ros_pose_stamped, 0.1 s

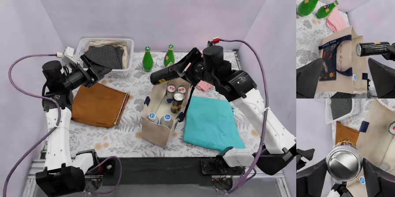R 292 -76 380, 76 45 -47, -7 -66 -74, 58. L 301 220 362, 77 -61 -20, -22 -54 81, 85. Camera -193 39 971, 52 0 -86, 0 -100 -1
right_pose: {position: {x: 0.2918, y: -0.0763, z: 0.3804}, orientation: {x: -0.835, y: 0.202, z: -0.368, w: 0.357}}
right_gripper: {position: 0.0577}
left_pose: {position: {x: 0.3010, y: 0.2200, z: 0.3615}, orientation: {x: 0.765, y: 0.119, z: 0.431, w: 0.464}}
left_gripper: {position: 0.0851}

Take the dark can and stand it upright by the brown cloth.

right_pose: {position: {x: 0.3068, y: -0.0482, z: 0.4087}, orientation: {x: -0.762, y: 0.218, z: -0.352, w: 0.498}}
right_gripper: {position: 0.0171}
left_pose: {position: {x: 0.3048, y: 0.1986, z: 0.3738}, orientation: {x: 0.731, y: 0.165, z: 0.369, w: 0.550}}
left_gripper: {position: 0.0856}
